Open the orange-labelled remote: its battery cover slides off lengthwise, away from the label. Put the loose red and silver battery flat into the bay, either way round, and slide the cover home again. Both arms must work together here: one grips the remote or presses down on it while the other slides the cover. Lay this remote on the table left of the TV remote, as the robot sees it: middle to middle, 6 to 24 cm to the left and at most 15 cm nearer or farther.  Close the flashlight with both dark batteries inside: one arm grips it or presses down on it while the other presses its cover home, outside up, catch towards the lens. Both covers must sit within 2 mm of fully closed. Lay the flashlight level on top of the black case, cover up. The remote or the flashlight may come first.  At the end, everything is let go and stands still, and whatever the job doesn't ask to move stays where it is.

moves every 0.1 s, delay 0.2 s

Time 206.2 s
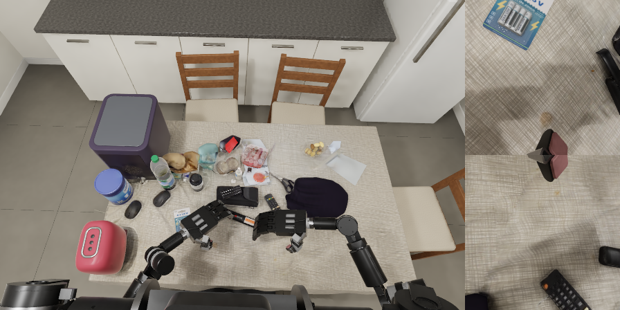C562 R558818303447541426460565565112e640766244 L475825314579550465494449414115e392773219

R502500499498500499500
hold
hold
hold
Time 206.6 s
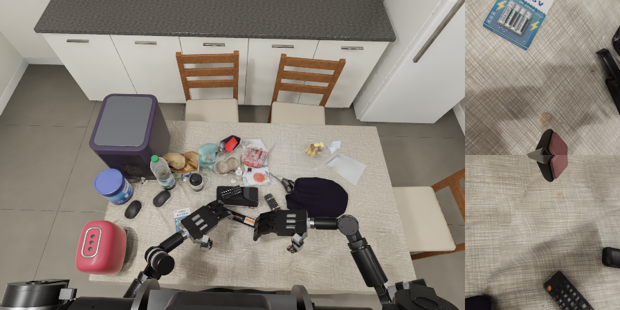C562 R559818303447540425460566564112e640766244 L475825314579550465494449414115e391773219

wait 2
R500506499 L500504500
R500512499 L501507500
R500513498 L502508500
R499510499 L501506500
R499510499 L501507500
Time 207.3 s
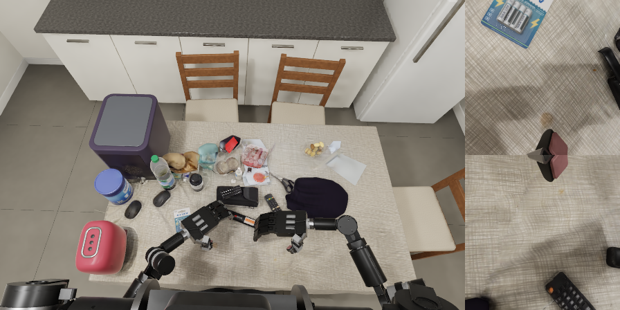C562 R559821303447540425460566564112e640766243 L476826314579550465494449414115e391773220

R500513499 L501510500
R500508500 L500507500
R499505500 L500505500
R500508500 L500507500
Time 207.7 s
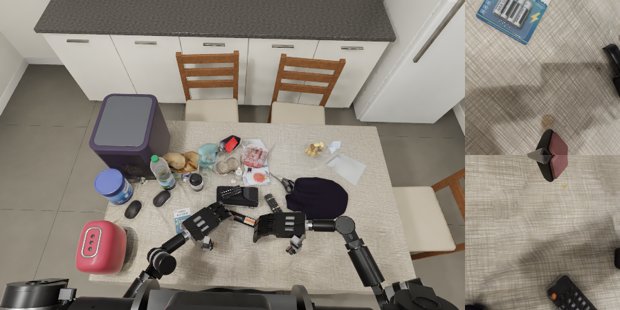C562 R559826302447540425460566564112e638767243 L476830314579550465494449414115e390773221

R500505500 L500507500
L500505500
L503502499
L506501498
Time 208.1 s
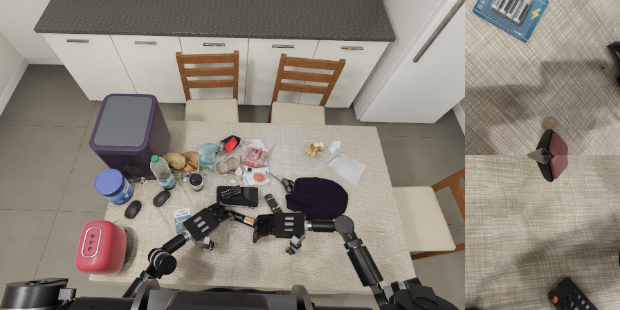C562 R559829302447540425460566564112e638767244 L476833314579550465494449414115e389773222

L510501496
L512500495
L512500496
L512501496
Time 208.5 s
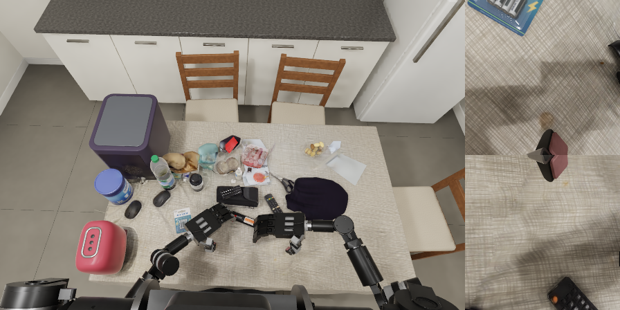C562 R559829302447540425460566564112e638767244 L479833312579550465494449414115e391773221

L512501495
L511501495
L510502496
L510502496
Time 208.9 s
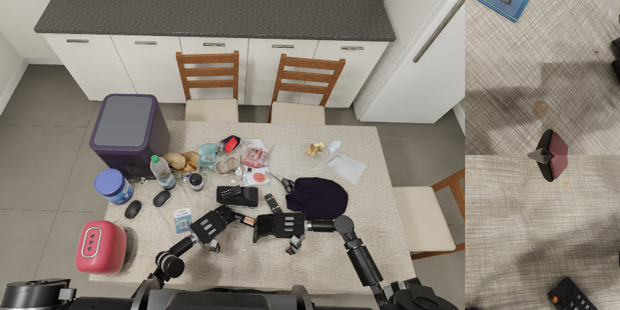C562 R559829303447540425460566564112e638767244 L484833311579550465494449414115e396772220

L509501496
L508501497
L505501498
L500500500
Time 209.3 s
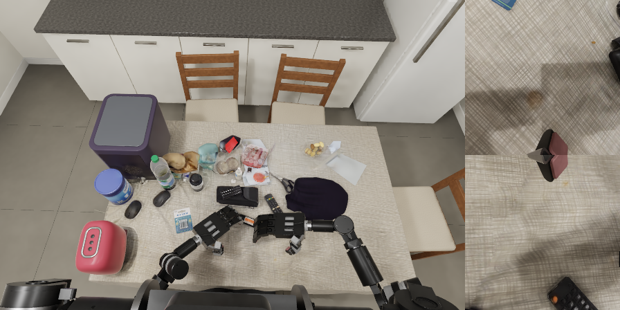C562 R559829303447540425460566564112e638767244 L488834309579550465494449414115e399772219

L500500500
hold
hold
hold
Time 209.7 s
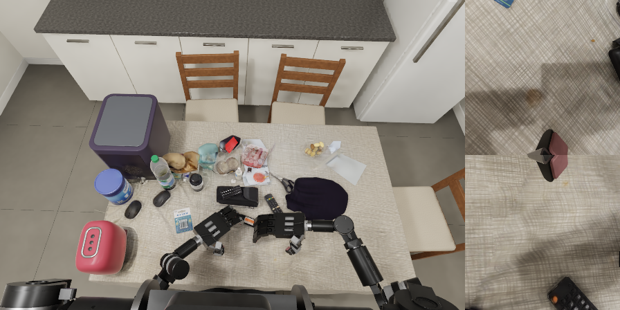C562 R559829303447540425460566564112e638767244 L489834309579550465494449414115e399772219

hold
L500496500
L500492500
L498491502500501500500
L497491503500502501500
L493493506499504501500
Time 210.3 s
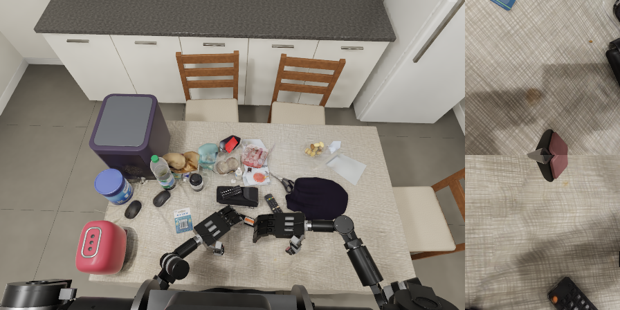C562 R559829303447540425460566564112e638767244 L489832309579550465494449414115e400771219

L491496508499505501500
L492498508500504502500
L495501506499503501500
L495503505499503500500
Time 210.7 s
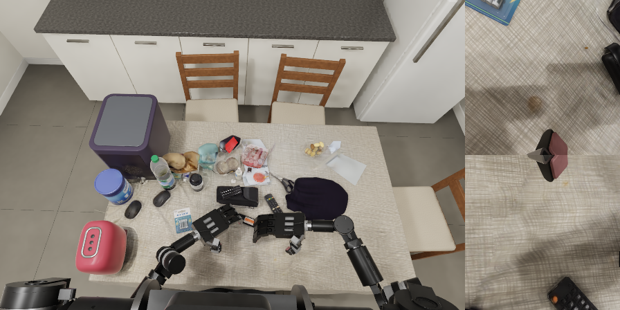C562 R559829303447540425460566564112e638767244 L486829311576551459490448415115e397772223

L497505503
L499507501
L500505500
L502504499
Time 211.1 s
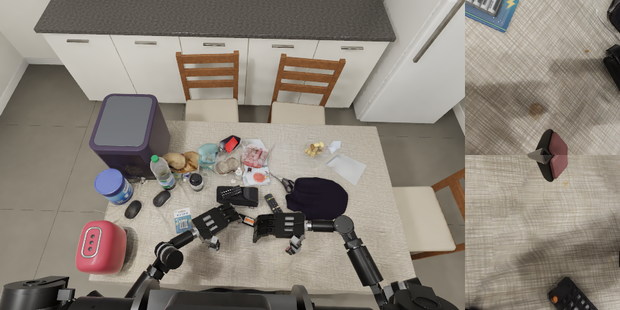C562 R559829303447540425460566564112e638767244 L485831313574551456487447416115e395773227

L504504499
L503503499
L504502498
L505501498
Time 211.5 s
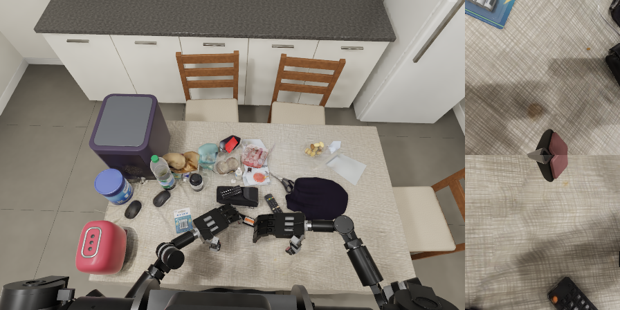C562 R559829303447540425460566564112e638767244 L486833313574551457487447416115e395773228

L505501498
L504501498
L503501498
L503500498
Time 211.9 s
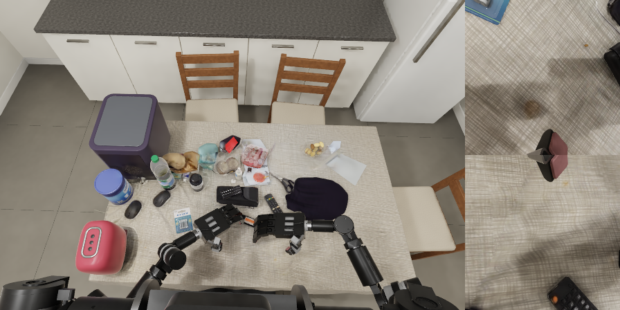C562 R559829303447540425460566564112e638767244 L487833312574551457487447416115e396773228

L503500498
L503501498
L503501498
L502500498
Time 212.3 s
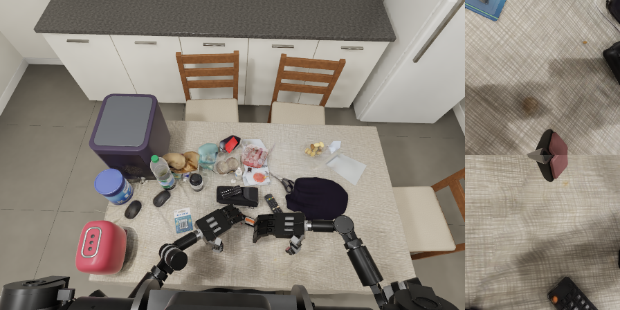C562 R559829303447540425460566564112e638767244 L489833311574551457487447416115e397773227

L502500498
L502501499
L502501499
L502500498
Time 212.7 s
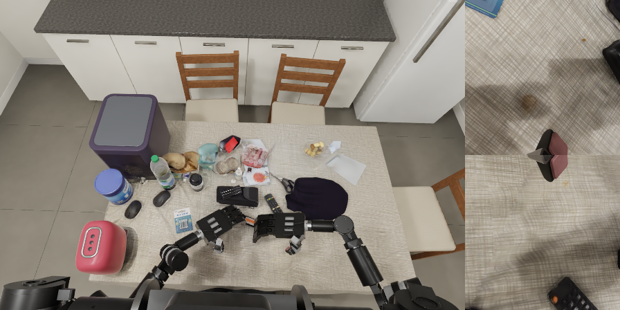C562 R559829303447540425460566564112e638767244 L490833311574551457487447416115e398773227

L503500498
L503500499
L502500499
L502501499
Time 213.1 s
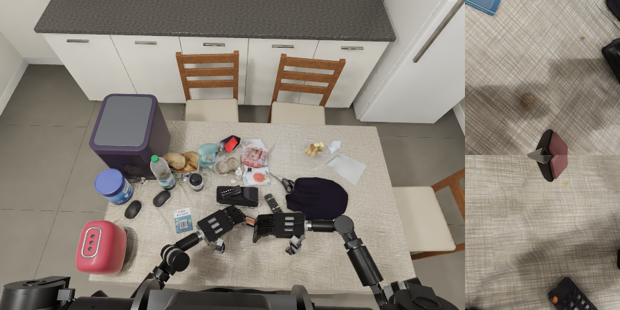C562 R559829302447540425460566564112e638767244 L491833311574551457487447416115e399773227

L502501499
L502500498
L501500498
hold
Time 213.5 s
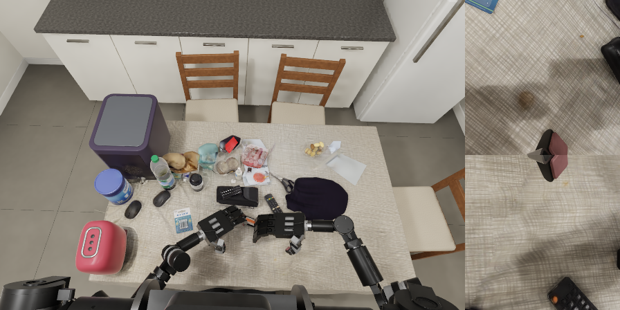C562 R559829302447540425460566564112e638767244 L491833310574551457487447416115e399772227

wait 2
R501493500 L500493499
R501486500 L498486499
R505477498 L494476498
R509470497 L491469496
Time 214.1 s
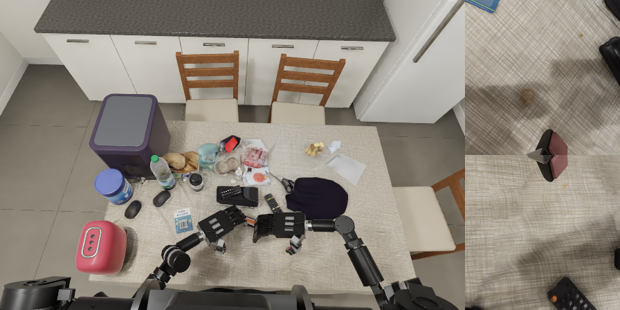C562 R559827302447540425460566563112e639766243 L491831310574551456487447416115e400772225

R514466496 L487465495
R517463494 L485463494
R516468495 L486468495
R514473496 L488474496
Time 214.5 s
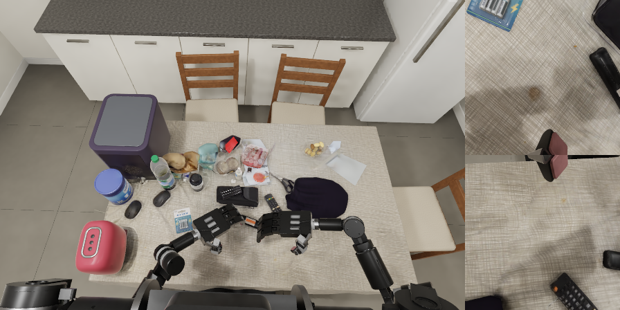C562 R562815301447539425460566563112e644765242 L488819308574551456487447416115e401771221

R507486498 L494487498
R502498500 L498497500
Re504498501
hold
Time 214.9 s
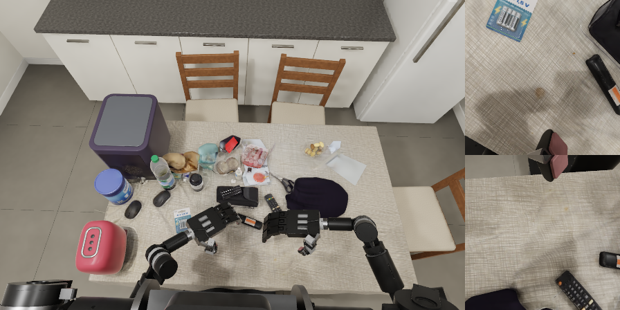C562 R567804298447540425460566564112e650762240 L483808306574551456487447416115e401771217

hold
hold
hold
hold
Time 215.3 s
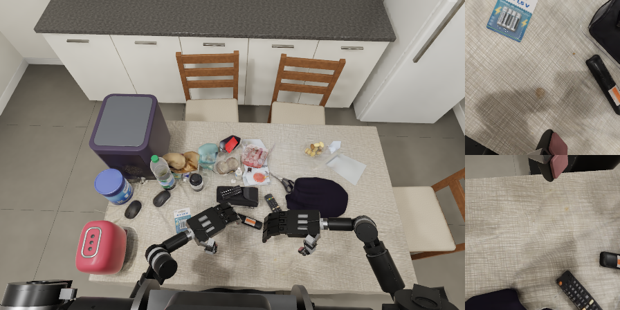C562 R568804298447540425460566564112e651762240 L483808306574551456487447416115e401771217

hold
hold
hold
hold
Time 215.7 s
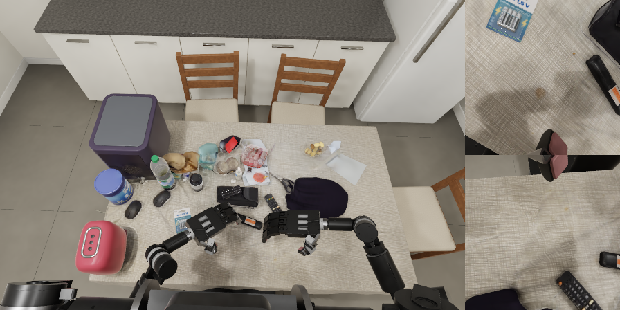C562 R567804298447540425460566564112e651761240 L483808306574551456487447416115e401771217

hold
hold
hold
hold
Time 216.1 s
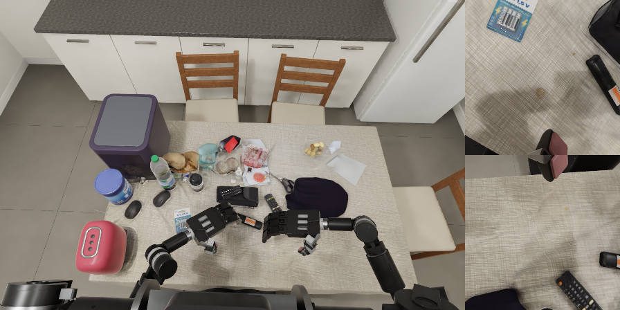C562 R567804298447540425460566564112e651761240 L483808306574551456487447416115e401771217

hold
hold
hold
hold
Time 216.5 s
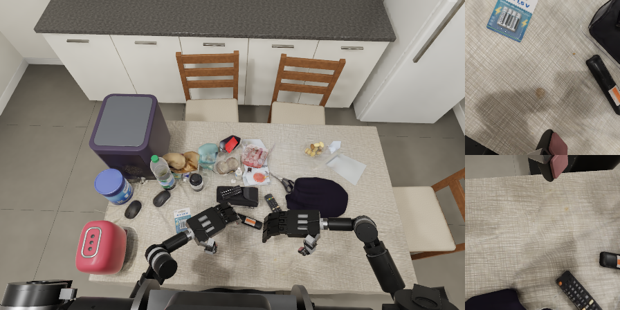C562 R567804298447540425460566564112e651761240 L483808306574551456487447416115e401771217

done
